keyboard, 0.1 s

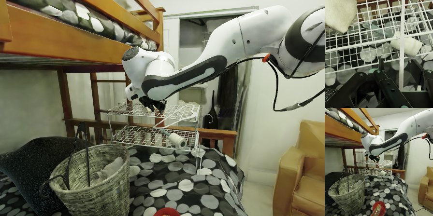R -27 183 770, 23 72 65, 90 10 -43, 44. Camera 590, 0 22 98, 100 0 0

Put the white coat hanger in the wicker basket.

> d1 f2 s3 e1 l1 x9
